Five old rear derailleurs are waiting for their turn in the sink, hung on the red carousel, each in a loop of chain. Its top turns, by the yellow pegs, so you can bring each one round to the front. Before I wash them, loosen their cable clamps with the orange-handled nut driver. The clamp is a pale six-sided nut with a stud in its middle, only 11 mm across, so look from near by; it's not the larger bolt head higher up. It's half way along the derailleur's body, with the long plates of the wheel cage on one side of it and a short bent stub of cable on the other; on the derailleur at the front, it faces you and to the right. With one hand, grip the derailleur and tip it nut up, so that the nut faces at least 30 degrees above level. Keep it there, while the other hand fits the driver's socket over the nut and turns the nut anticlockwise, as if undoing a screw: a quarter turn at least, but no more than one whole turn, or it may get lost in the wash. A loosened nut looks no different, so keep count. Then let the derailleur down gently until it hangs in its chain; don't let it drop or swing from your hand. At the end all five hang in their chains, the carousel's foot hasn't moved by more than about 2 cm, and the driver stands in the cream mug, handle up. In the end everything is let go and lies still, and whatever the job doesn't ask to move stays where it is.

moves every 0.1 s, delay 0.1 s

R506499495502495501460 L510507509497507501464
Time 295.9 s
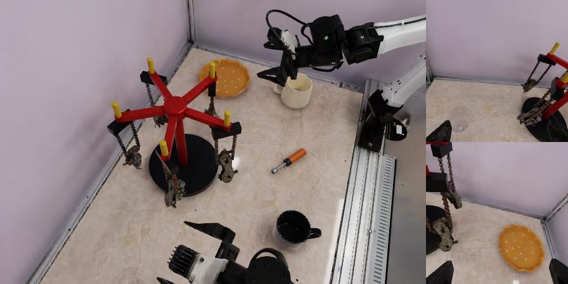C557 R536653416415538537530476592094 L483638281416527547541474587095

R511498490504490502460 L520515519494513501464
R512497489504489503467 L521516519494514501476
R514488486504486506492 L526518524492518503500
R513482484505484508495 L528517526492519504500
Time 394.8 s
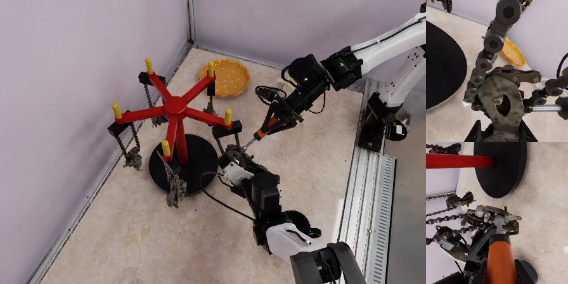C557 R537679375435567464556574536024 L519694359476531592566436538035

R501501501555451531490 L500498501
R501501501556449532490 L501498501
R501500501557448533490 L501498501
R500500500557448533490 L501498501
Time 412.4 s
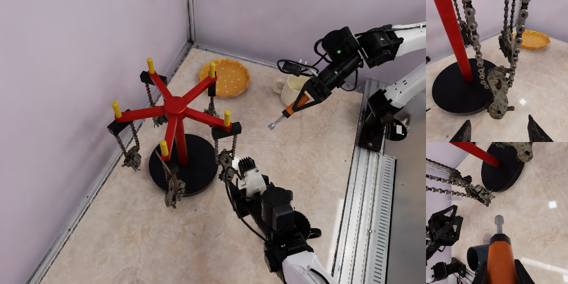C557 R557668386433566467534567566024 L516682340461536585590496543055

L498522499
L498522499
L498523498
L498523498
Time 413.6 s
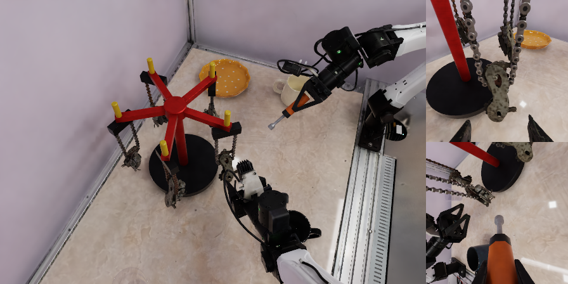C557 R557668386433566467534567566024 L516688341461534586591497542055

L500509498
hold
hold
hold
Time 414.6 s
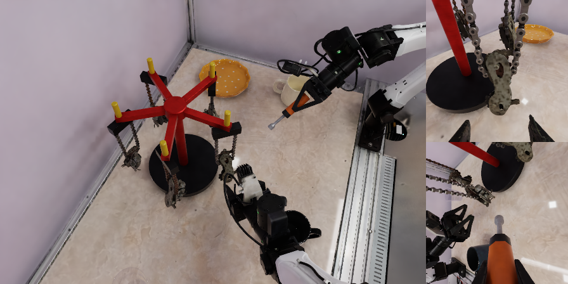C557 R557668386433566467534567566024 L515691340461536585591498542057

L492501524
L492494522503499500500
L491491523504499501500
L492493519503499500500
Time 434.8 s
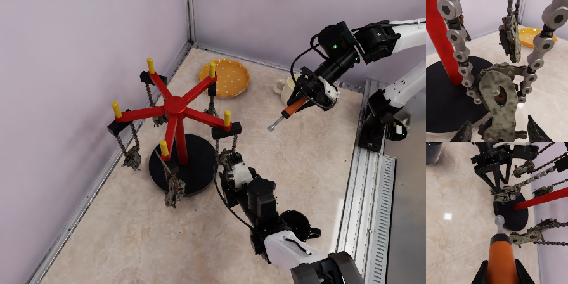C557 R554664384428557460431438536024 L512693350462535586590492543054

R500501501462533476490 L512489468497501500500
R500502502467530479490 L511497470495501499500
R500502502467530479490 L507494469492502499500
R500502502467530479490 L503493470490503499500
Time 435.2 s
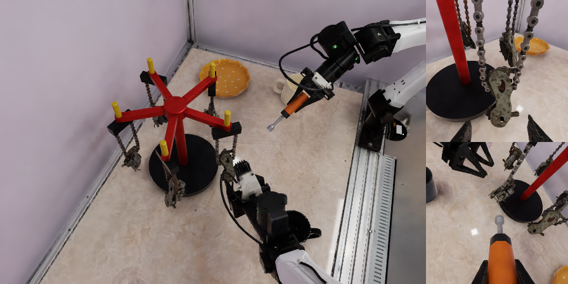C557 R554664384428558462435465568024 L515685342461531587590492543054

R500502502467530479490 L502497468487503499500
R500502502467530479490 L497496467485504500500
R500502502467530478490 L494498469483505500500
R500502502467531478490 L493500471482506500500
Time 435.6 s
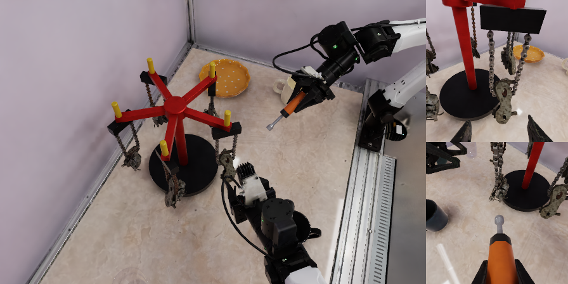C557 R554664384430561463456504590024 L514672333462528588590492542054

R500502502466531478490 L489495476483507499500
R499501502466531478490 L487488482485507499500
R499501502466531479490 L485485485487507499500
R499501502466531479490 L484487487487507498500
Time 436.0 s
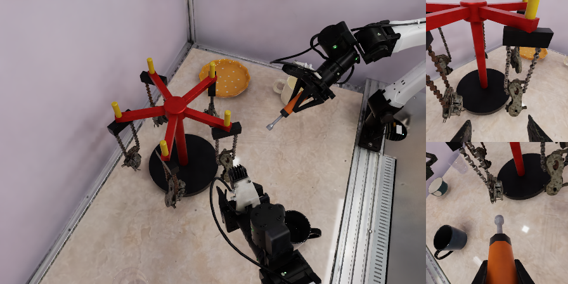C557 R554664384432563463487539591024 L509662325463533587591495541054

R499501503467531479490 L483489488488507498500
R499501503467531479490 L482487490489507497500
R499501503476523484490 L489497493490506497500
R501507509485515490490 L489497495490506497500
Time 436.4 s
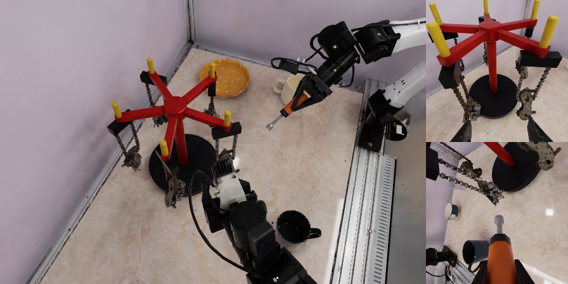C557 R554664384434564462520564574024 L501650321463533587592497540054

R504513515493509495490 L487499495489506496500
R506520521497506498490 L480491494490506496500
R506520518499504498490 L484497495491505496500
R503515511 L484501499490506496500
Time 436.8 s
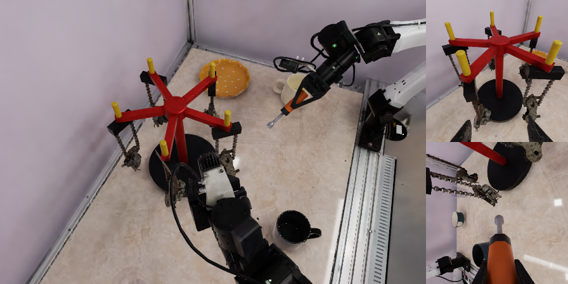C557 R555666387434565462532570564024 L494641319464533587592498539054

R500508504 L482505503489508495500
R499507503 L476501504490508495500
R499508504 L480505502491506495500
R499508504 L486512504491507495500
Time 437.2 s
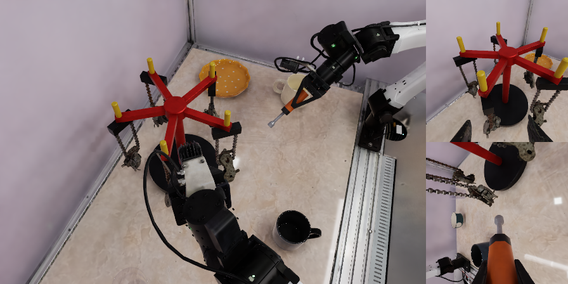C557 R556667389434565462533570563024 L487633319466534588593499536054

R499508504 L490515507491508494500
R500506503 L487514509492508495500
R499503503 L486515508493507495500
L489517506493506495500
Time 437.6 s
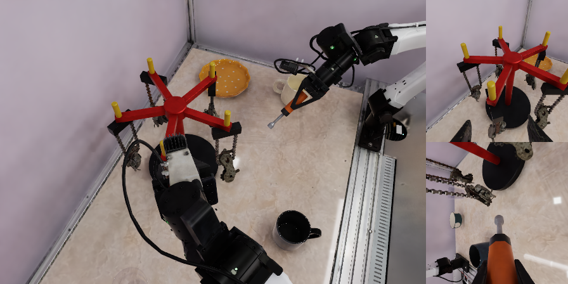C557 R556669389434565462533570563024 L482630321470536588595499533054

L493517505493506495500
L494516505493505495500
L493516505493505495500
L492517505493504495500
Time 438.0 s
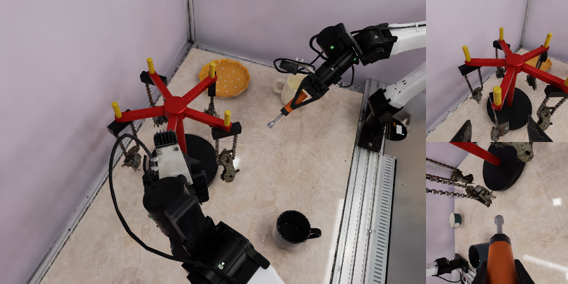C557 R556669389434565463532570564024 L479629322472536589595499530054

L492518504494504495500
L495520503494504495500
L498520502494504495500
L499519502494503496500
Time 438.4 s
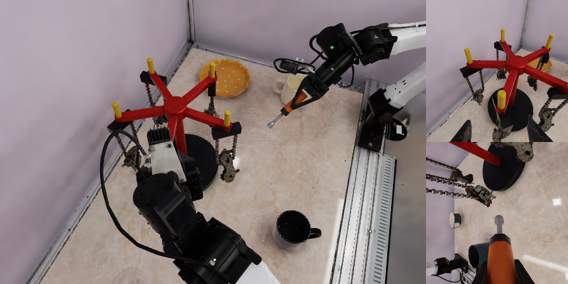C557 R556669389434565463532570564024 L477628322473536589596499529054

L500519502494503496500
L499519502494503496500
L499519502494503496500
L499518502494502496500
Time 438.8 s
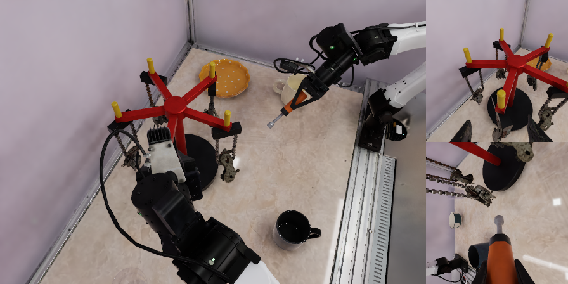C557 R556669389434565463532570564024 L477629323474537589596499528054

L500515501496502497500
L501508499497501498500
L502501499
hold
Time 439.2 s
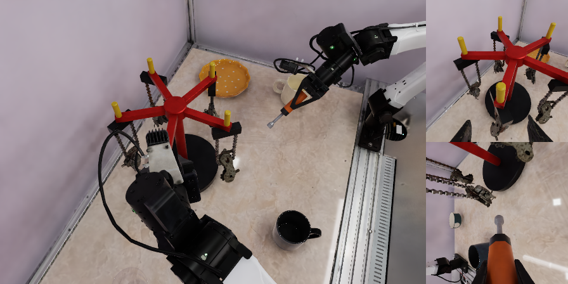C557 R556669389434565463532570564024 L477634323477543588596497526054

L500498500
L500498500
L500498500
L500498500
L500498500
L500498500
L500498500
L500498500
L497503513
L495508525
L493512534
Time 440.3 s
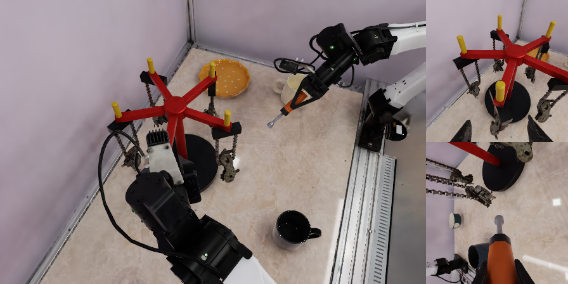C557 R556669389434565463532570564024 L476634323477543588596497526054

L491517538
L490516535
L488511532501496500500
L497504522502495500500
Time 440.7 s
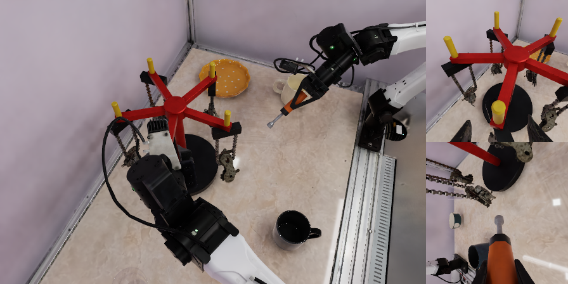C557 R556669389434565463532570564024 L475639333479544588597497524054

L508501515502494500500
L522499510501492500500
L531500507501489500500
L539494507501486500500
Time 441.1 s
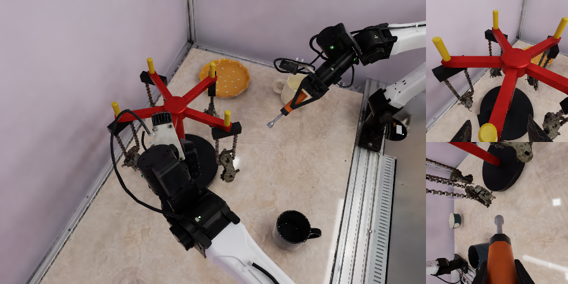C557 R556669389434565463532570564024 L477642339477544587596497527054

L542488508503484501500
L539488508503488500500
L544488514504489500500
L547487519505488500500
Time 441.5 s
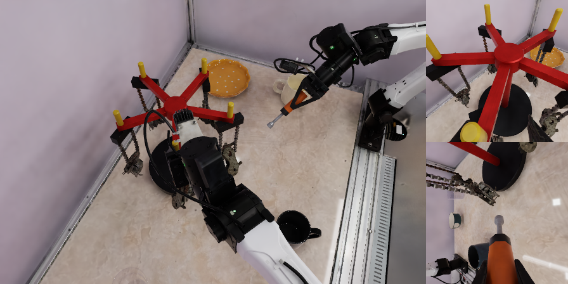C557 R556669389434565463532569564024 L485643340463546581591500542055

L550488526505486500500
L551489531505484500500
L545489533505484500500
L538489536505483500500
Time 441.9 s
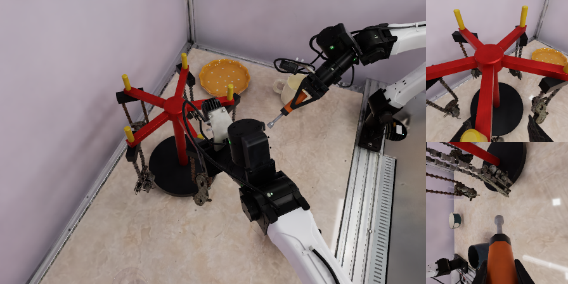C557 R556669389434565463532569564024 L498642346452546575584501554055

L529490535505484500500
L522492532505484500500
L515495524504485500500
L509497518503486500500
